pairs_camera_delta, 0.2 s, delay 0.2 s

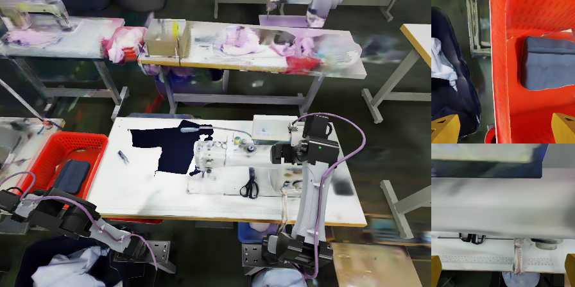R 260 42 783, 0 10 99, 100 1 0, 93. L -708 251 912, -44 16 88, 12 -97 23, 69. Camera 1306, 0 -56 -83

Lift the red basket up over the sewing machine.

L: position x=+1 y=+9 z=+6 rotation rx=+0.3 ry=-0.2 rz=-1.1 grip=+1
